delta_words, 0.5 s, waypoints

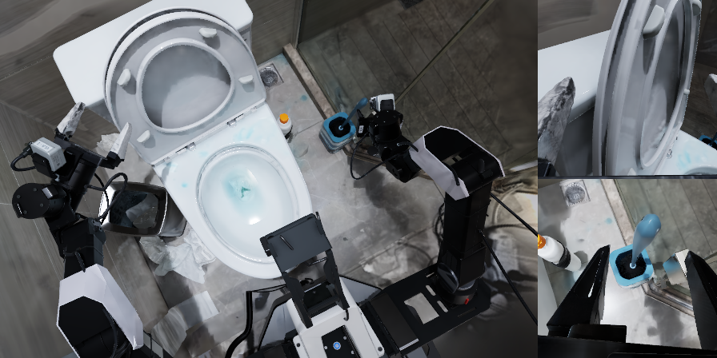R 284 882 350, -6 61 79, 100 1 6, 54. L -313 592 221, 41 -10 90, 90 -7 -42, 98. Camera 1352, 0 98 18, 100 0 0

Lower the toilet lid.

R away 1 ccw 1 close 1 L right 25 down 10 away 55 tipnear 3 cw 1 tipleft 1 close 12
